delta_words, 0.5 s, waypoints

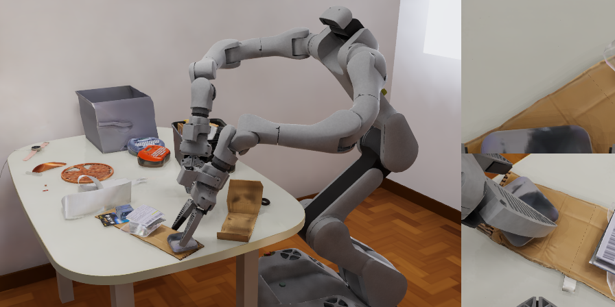R -134 714 1613, -13 87 -47, -96 0 27, 0. L -155 796 1464, -50 85 -15, -29 0 96, 96. Camera 841, 0 34 94, 100 0 0

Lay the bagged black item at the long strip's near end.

R right 0 tipaway 0 L right 17 up 69 away 3 tipaway 0 open 2
